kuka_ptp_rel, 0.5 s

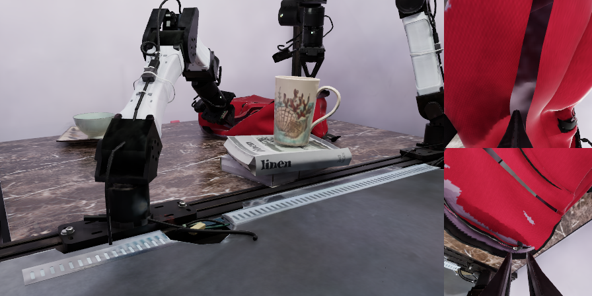R joints 28 106 104 -84 7 -24, 334 -269 179, 10 -8 -99, 74 -66 12, 24. L joints -41 146 121 -24 18 -64, 446 -60 42, 25 -65 -72, 17 -70 69, 0. Camera -552 563 269, 83 -49 -25, -51 -86 -1

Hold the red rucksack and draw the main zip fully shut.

R: GRIP(25.0)
L: PTP_REL {A1 -0.43, A2 2.53, A3 3.24, A4 -0.62, A5 -0.25, A6 -0.33}
